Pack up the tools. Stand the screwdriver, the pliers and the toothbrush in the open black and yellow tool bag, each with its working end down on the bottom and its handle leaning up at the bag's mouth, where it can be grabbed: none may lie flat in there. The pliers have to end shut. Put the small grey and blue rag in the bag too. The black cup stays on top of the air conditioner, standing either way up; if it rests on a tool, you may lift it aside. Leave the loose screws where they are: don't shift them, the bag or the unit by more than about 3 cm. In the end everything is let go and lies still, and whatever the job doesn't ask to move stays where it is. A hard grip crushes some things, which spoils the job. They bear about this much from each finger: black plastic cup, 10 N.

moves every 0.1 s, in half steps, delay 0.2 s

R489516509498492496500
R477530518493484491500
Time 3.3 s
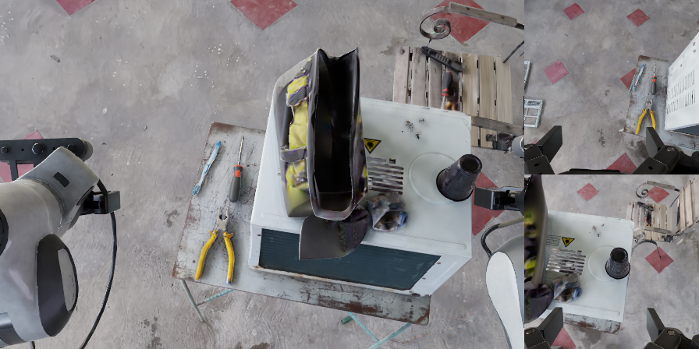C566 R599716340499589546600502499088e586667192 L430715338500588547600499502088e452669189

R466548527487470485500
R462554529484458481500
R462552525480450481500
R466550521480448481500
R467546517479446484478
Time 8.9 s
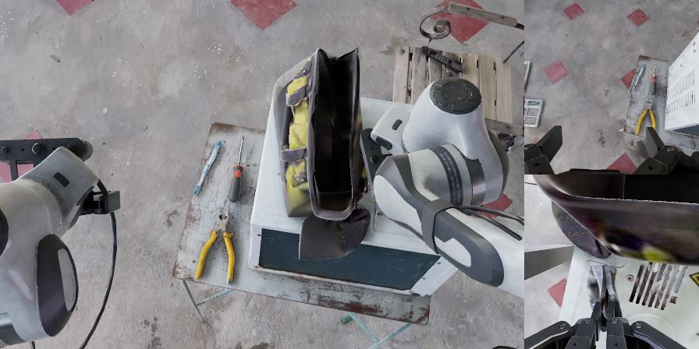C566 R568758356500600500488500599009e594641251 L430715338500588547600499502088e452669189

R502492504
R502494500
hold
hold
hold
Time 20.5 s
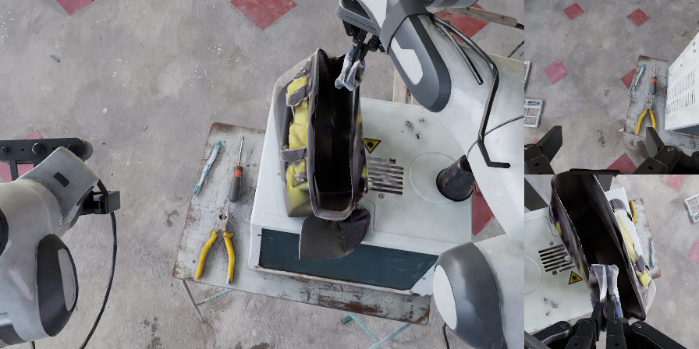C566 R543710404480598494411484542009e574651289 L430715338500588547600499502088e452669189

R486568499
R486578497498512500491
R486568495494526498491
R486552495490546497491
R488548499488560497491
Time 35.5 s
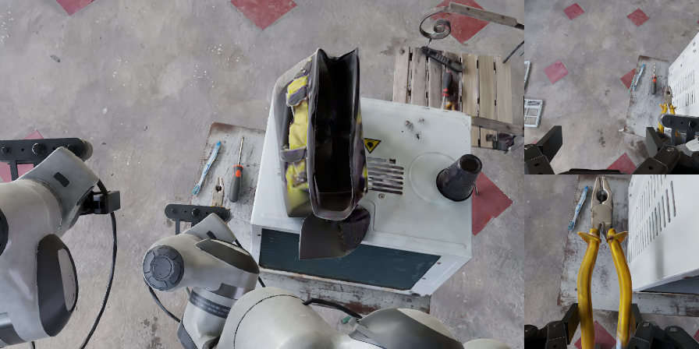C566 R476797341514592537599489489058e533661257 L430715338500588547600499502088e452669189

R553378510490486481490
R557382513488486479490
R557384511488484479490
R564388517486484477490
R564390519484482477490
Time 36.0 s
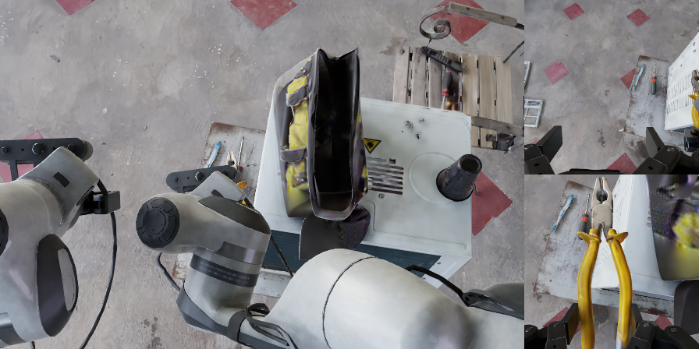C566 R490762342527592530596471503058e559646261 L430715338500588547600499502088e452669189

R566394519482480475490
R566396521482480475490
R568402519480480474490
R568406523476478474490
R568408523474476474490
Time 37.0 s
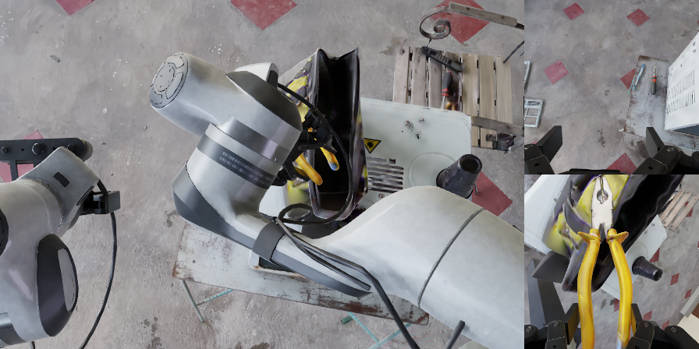C566 R527712353558581510564447556058e571644266 L430715338500588547600499502088e452669189

R565452533460472473490
R561462537458472475490
R545486541458474479490
R531504542461476483490
R512536545465478489490
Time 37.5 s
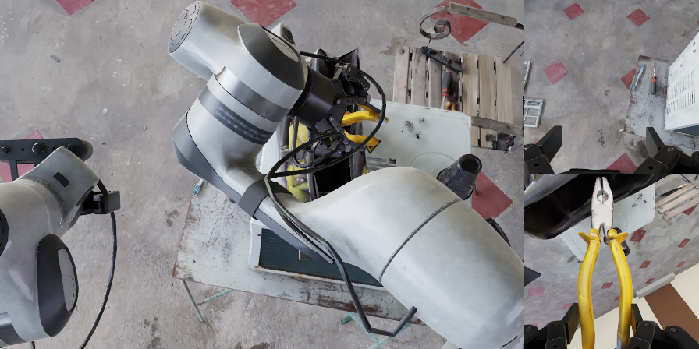C566 R545700361574567499535464587058e561647269 L430715338500588547600499502088e452669189

R498556546469478494490
R488580545476480498490
R483590541480484500490
R481592536486488501490
R484586531488490501490
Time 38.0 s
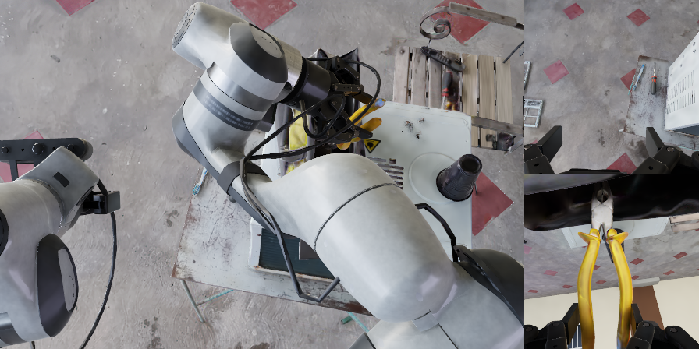C566 R546713372579561495514489598058e548655275 L430715338500588547600499502088e452669189

R486570523492492501490
R489562517494496500490
R491546513
R495534510498498500490
R494518506
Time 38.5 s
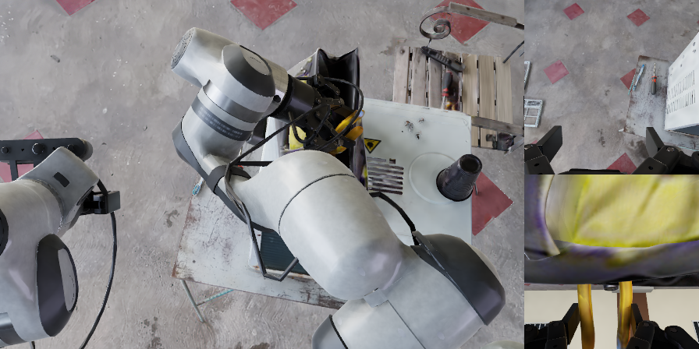C566 R543734378579561495508498600058e541661281 L430715338500588547600499502088e452669189

R496514504
R500508504
R500504504
hold
hold
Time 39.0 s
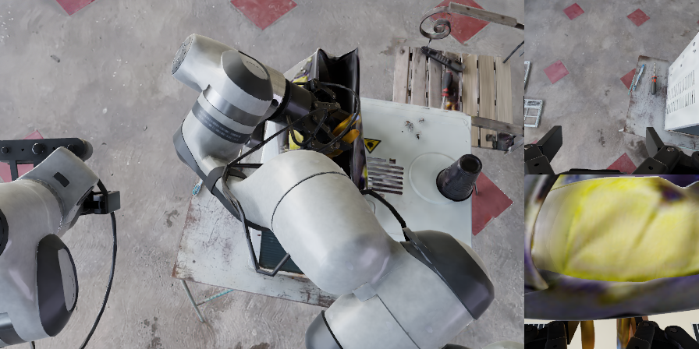C566 R542738379579561495507499600058e539663282 L430715338500588547600499502088e452669189

R500500502500498498520
R500500502500498498520
R500500502500500500520
R500500500500500500514
hold
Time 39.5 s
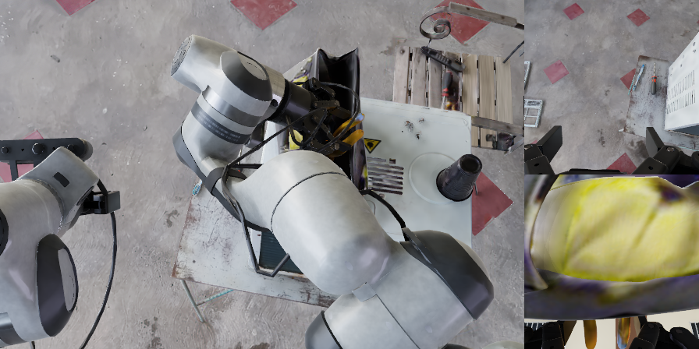C566 R542738379579561496506499600069e539664282 L430715338500588547600499502088e452669189

hold
hold
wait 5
R488492501502502502500
R478482500504502504500
R472470498509504507500
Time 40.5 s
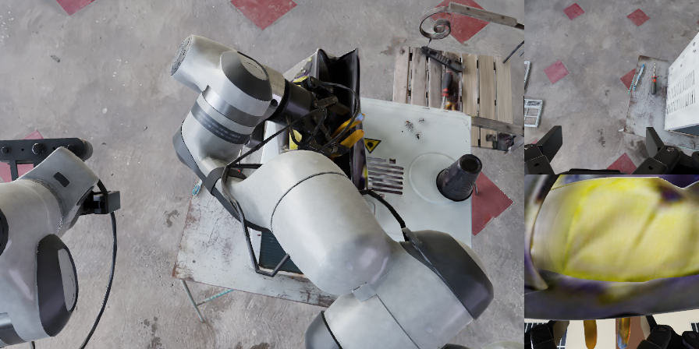C566 R542738379579561496506499600078e539663282 L430715338500588547600499502088e452669189

R474468496511506509500
R489468493515508513500
R501468490519510515500
R531468482528514524500 L512518525
R552466478536518529500 L526536548
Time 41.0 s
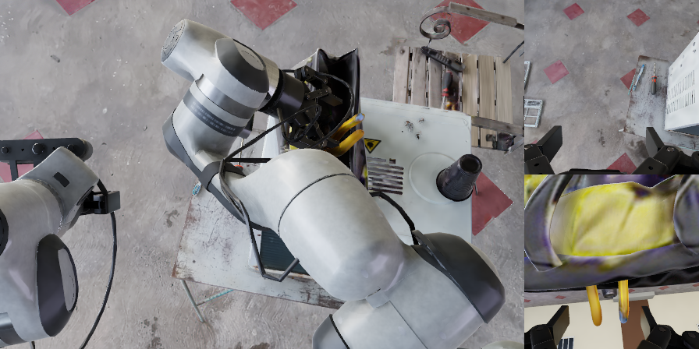C566 R537730379574567499512488599078e544660280 L430715338500588547600499502088e452668191

R566470475541522537500 L545568583
R560474477541526539500 L554582596
R555478480539528541500 L558596596
R553478482539530541500 L557600590
R552480478536530543507 L555604582
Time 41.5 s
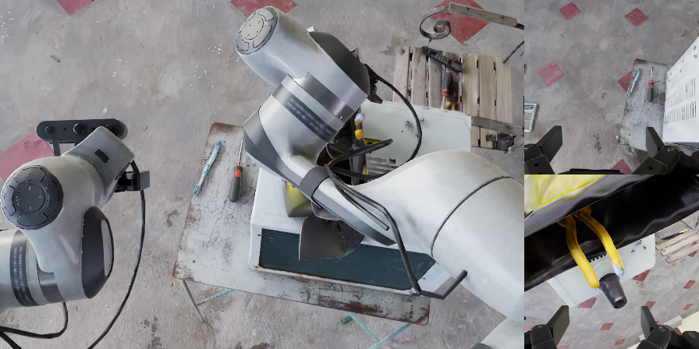C566 R550721374552585511540464584078e578644268 L439730354500588547600499502088e450655207

R550480476534530543507 L554610578
R552478476532532546509 L554614574498502500488
R552478472530532546500 L552616568496506500488
R553480466524532548500 L547616564492510499480
R557478461522532548500 L545618561490510497489
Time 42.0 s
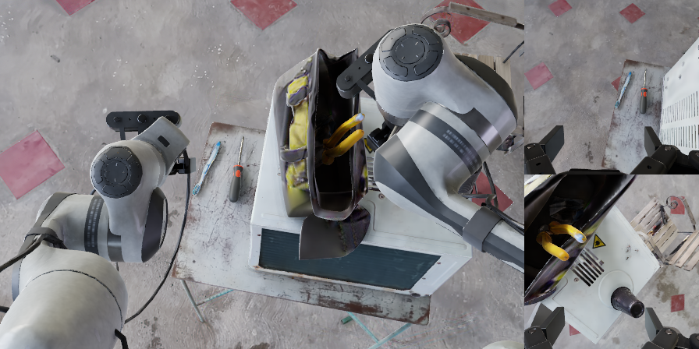C566 R564715369520594528577467554087e620649253 L454759373501589546600499501081e449642247

R562480453518528545500 L543620557488510495480
R568480444515526541500 L541622555486510495489
R558486449510518529500 L540626551485508493489
R545490456508510519500 L540626551487504493500
R516498477501504508500 L540628545487502493500
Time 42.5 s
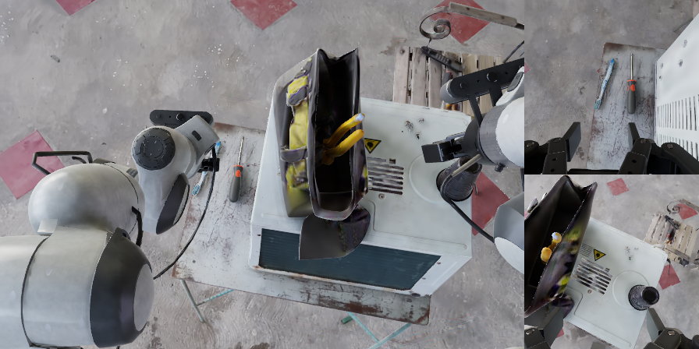C566 R581709358492590543596496527088e643669228 L465792386508593535599495492054e446651288

R501498492 L538630543489502493500
R494498500 L540630543491502493500
R496498502 L543630541494502494500
L541604531
L532578524498500500500
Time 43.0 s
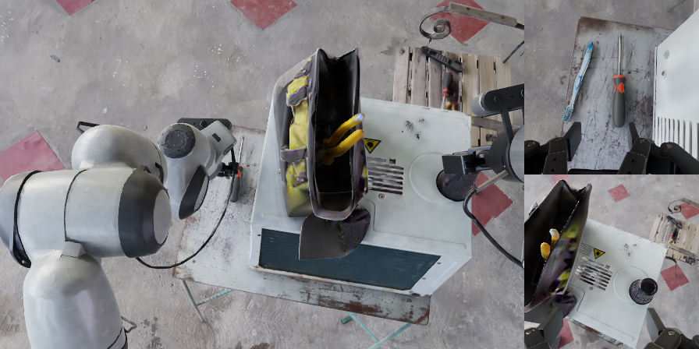C566 R584708354488589544597501524088e645676220 L476826396515596525599487490053e446674316

L513534511
L500512506
L494498502
hold
hold
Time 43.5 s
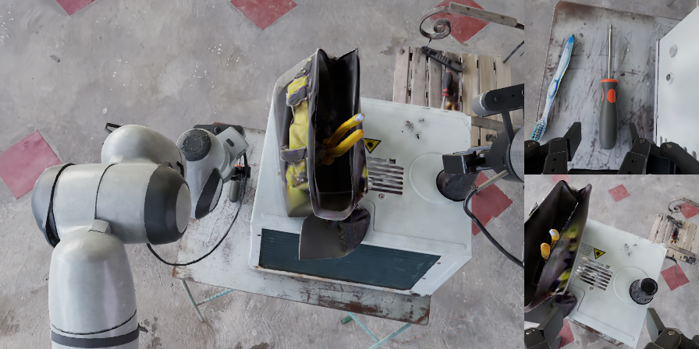C566 R584708354488589544597502524088e645676220 L481840400516596523599486490053e450688324

hold
L506524498
L512548497
L514564501
L510558503
L504540504
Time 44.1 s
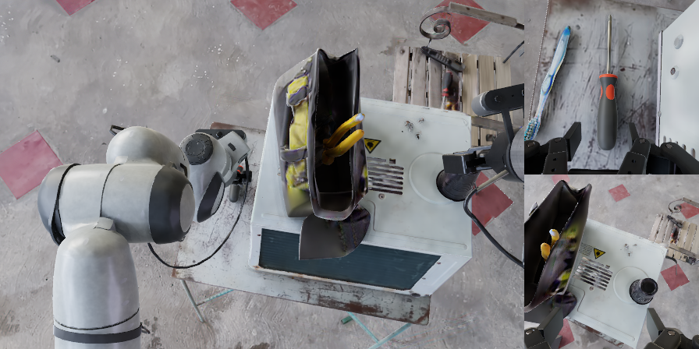C566 R584708354488589544597502524088e645676220 L482846399516596522599486490053e451692325

L502528502
L502520502
L502516502
L500510504
L500508504
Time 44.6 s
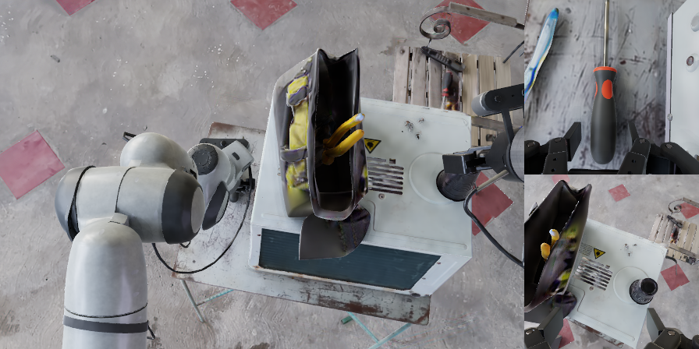C566 R584708354488589544597502524088e645676220 L484855398516596523599486490053e453700328

L500504502500500500460
L500502502500500500460
L500502502500500500460
L500502502500500500461
L500502502500500500471
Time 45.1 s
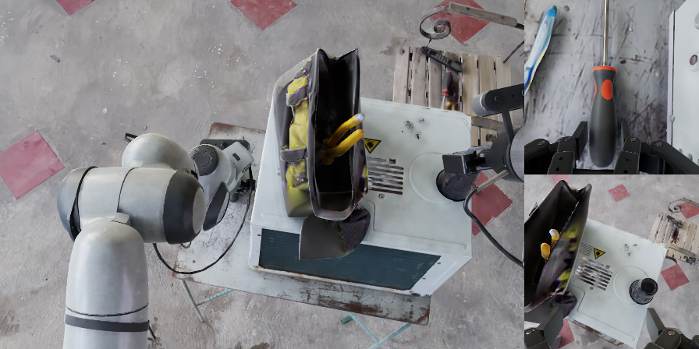C566 R584708354488589544597502524088e645676220 L484856399516596523599486490035e454701328

L500502502500500500472
L500502500500500500472
L500502500
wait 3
L496484502
L494466502
L490436505
L490418503
L494446498
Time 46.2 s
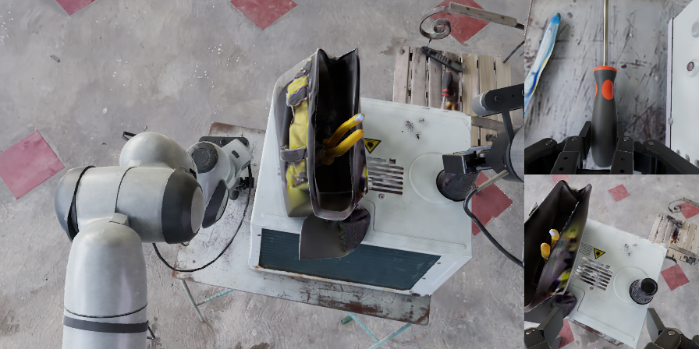C566 R584708354488589544597502524088e645676220 L483852400516596523599486490029e453699328

L498482496
L502506496
hold
L500492502
L500492500
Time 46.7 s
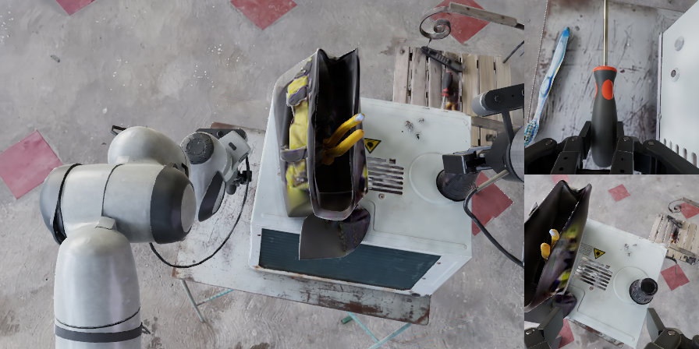C566 R584708354488589544597502524088e645676220 L482844400516596522599486490029e451692325

L500496498
hold
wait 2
L495470512
L488440525500498498490
L483396539498494498490
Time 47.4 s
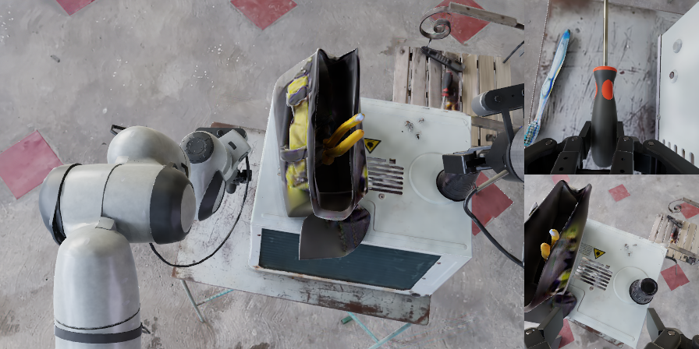C566 R584708354488589544597502524088e645676220 L482843400516596523599486490029e451690324

L483380543496490498490
L496372544496488498490
L503372542496488496490
L511374539498486496490
L515376535496482496490
